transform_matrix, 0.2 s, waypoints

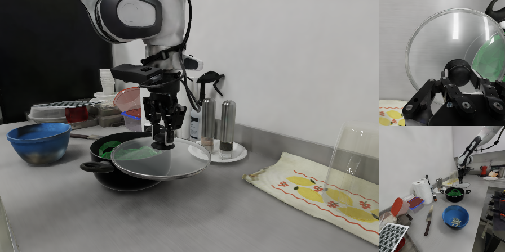R 576 -166 173, -3 3 -100, -1 100 3, 46. Camera 239 -596 368, 68 68 -29, 71 -70 2
matrix: -1.000 -0.006 -0.030 0.576 -0.007 0.999 0.034 -0.166 0.030 0.034 -0.999 0.173; gripper: 0.046

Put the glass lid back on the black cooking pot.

matrix: -1.000 0.011 -0.002 0.578 0.011 1.000 0.002 -0.122 0.002 0.002 -1.000 0.189; gripper: 0.006
